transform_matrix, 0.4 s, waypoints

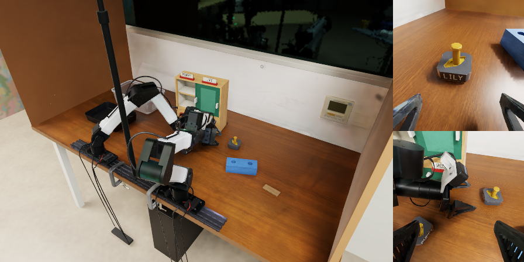R 280 -176 163, 84 23 -50, 26 -96 0, 92. L 422 -173 41, 32 -89 -34, -94 -35 3, 92. Camera -598 -742 901, 67 47 -57, 57 -82 -1
right matrix: 0.478 0.262 0.838 0.280 0.134 -0.965 0.226 -0.176 0.868 0.004 -0.496 0.163; gripper: 0.092
left matrix: 0.149 -0.936 0.320 0.422 -0.303 -0.351 -0.886 -0.173 0.941 0.035 -0.336 0.041; gripper: 0.092

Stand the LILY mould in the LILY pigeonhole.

right matrix: 0.477 0.264 0.838 0.280 0.136 -0.965 0.226 -0.176 0.868 0.006 -0.496 0.163
left matrix: 0.061 -0.974 0.217 0.441 -0.287 -0.225 -0.931 -0.191 0.956 -0.005 -0.293 0.036
